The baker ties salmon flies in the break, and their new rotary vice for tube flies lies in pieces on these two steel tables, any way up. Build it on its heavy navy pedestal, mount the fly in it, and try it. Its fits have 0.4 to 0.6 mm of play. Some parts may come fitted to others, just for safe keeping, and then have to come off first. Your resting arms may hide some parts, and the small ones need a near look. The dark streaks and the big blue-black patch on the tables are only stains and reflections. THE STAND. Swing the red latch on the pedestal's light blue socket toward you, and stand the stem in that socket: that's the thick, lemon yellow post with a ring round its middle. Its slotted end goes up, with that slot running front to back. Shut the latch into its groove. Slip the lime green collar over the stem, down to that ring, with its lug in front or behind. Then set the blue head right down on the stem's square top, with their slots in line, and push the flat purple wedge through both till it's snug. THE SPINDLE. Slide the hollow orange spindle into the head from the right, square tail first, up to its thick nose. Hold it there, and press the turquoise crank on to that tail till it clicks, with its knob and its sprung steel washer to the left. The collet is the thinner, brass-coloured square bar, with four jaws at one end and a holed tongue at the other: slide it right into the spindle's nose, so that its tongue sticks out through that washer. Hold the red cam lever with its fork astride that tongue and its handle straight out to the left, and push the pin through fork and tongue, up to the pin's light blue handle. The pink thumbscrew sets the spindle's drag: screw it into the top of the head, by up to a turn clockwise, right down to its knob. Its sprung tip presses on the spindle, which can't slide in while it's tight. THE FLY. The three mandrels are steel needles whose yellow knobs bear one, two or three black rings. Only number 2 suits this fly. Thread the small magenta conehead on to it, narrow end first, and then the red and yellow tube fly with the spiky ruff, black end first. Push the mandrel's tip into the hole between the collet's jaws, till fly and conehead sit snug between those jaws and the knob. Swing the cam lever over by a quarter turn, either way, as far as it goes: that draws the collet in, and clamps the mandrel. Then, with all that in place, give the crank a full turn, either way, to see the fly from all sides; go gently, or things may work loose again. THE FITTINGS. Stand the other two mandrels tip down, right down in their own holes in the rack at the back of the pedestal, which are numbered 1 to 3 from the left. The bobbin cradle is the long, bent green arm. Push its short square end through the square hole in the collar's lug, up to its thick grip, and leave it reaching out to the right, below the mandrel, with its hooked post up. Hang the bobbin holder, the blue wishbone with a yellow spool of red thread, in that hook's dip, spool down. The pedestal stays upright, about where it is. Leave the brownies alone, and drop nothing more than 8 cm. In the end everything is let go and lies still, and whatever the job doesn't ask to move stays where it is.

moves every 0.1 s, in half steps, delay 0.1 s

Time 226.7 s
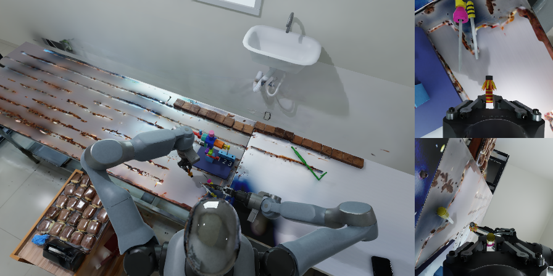C557 R510789369410508543477408468013e638726306 L481805392501600496420498441013e414686347

L500512498
L500512498
L500510498500500502490
L502510498
L502506498
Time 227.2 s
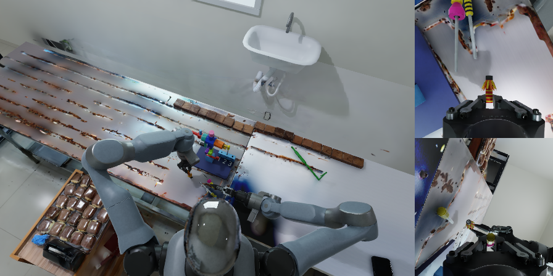C557 R510789369410508543477408468013e638726306 L480807391501600496420498441013e415687347

hold
hold
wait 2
L502510500
L502516500
L500518498
